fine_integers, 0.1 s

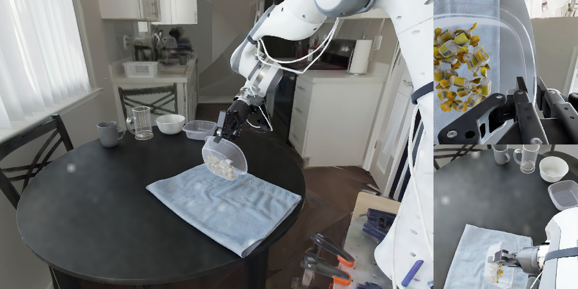R 559 -56 179, 8 83 -55, 8 54 83, 15. Camera 133 572 507, 52 -75 -41, -82 -57 0
55896,-5587,17903,1696,27355,14768,1517

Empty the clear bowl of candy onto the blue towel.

56091,-6707,19126,2013,24894,17606,50
